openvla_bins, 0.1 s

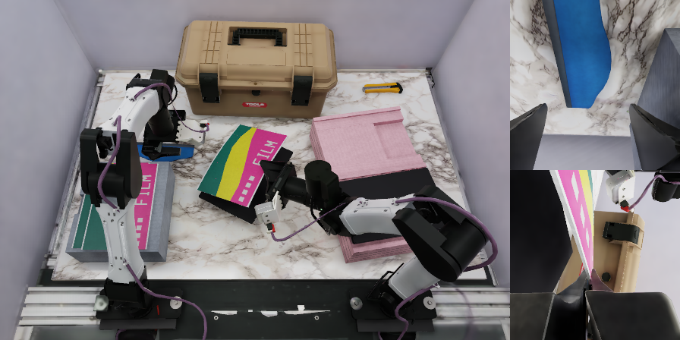R 23 -7 940, -86 -26 44, -22 -59 -78, 2. L -277 -74 1065, 1 44 90, -3 90 -44, 84. Camera 960, 0 -49 -87

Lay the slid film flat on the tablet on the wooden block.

128 129 130 127 128 127 0 128 130 130 128 128 128 255
